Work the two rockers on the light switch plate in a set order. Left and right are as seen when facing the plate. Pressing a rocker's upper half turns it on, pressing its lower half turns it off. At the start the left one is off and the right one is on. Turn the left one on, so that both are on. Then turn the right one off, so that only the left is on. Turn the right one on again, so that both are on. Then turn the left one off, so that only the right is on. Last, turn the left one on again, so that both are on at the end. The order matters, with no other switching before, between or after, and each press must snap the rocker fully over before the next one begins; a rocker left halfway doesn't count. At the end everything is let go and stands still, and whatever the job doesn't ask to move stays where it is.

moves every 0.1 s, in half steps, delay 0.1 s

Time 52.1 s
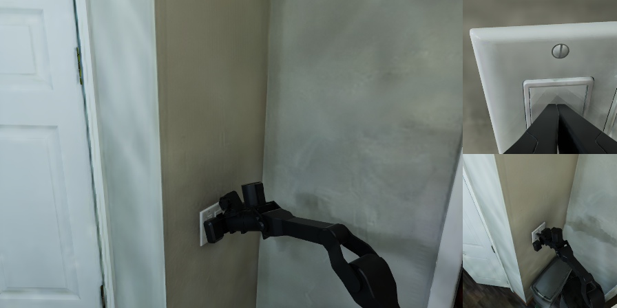C515 R485612461426534558563502578000

R496502499
R496504499
R496504499
R496502499
hold
R496504499
R496504499
R496504499
R496504499
R496504499
R505502497
R514502490
R529522512
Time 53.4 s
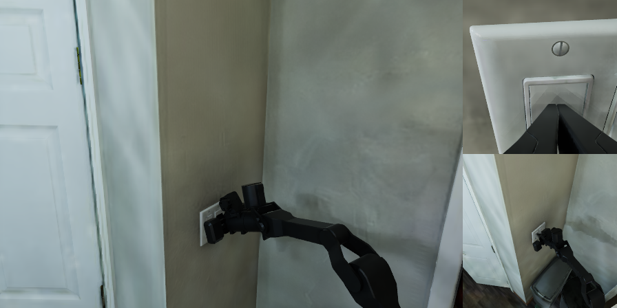C515 R486613460427534559563502578000

R542540534
R536550545
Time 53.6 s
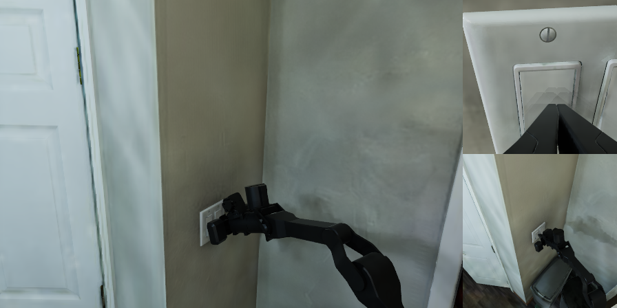C515 R490615463426533559563502578000

R522550543
R502526529
